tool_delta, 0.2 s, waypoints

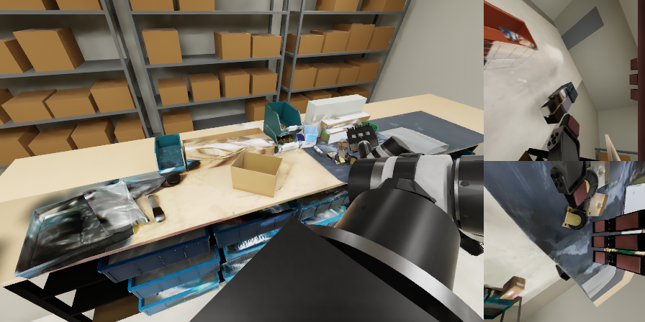R 572 584 813, -30 69 66, 91 1 41, 66, tips -26 91 162, -18 159 185, -23 182 161, -21 201 132. L -593 594 -137, -65 34 68, 76 32 57, 122, tips -34 -91 164, 70 -223 214, 65 -250 189, 62 -267 155. Base. Head -44 38. Camera 655, 0 61 79, 100 -1 0

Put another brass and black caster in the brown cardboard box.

R486513506491489485499t501500500i500500500m500500500r500500500 L500500500t500500500i500500500m499500500r499500500 B500500500 E500500
